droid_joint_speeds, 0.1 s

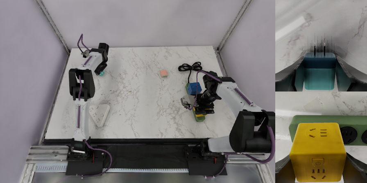R joints -2 82 55 -65 -9 -98, 224 -316 76, -4 17 -98, 99 12 -2, 60. L joints -6 144 124 -53 -34 -62, 536 314 19, 28 53 -80, 87 -49 -2, 41. Camera -111 15 855, 50 3 -87, 1 -100 -3

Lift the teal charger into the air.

[0.00, 0.04, 0.08, -0.08, 0.01, 0.00, 0.79, 0.00, -0.07, -0.01, -0.05, -0.03, -0.01, 1.00]
